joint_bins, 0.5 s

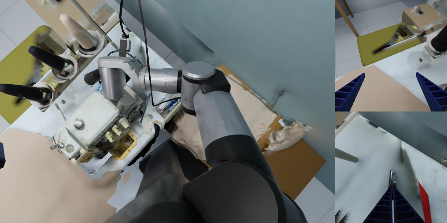R joints -47 -32 50 -79 -17 82 4, 470 -242 28, 42 -37 -83, -67 -74 -1, 5. L joints -3 29 24 -126 46 74 103, 437 331 230, 78 -19 -60, -26 -97 -3, 103. Camera 169 -201 727, 2 -4 -100, -60 -80 2

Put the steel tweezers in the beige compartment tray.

137 126 124 111 130 147 146 0 128 128 128 128 128 128 128 255
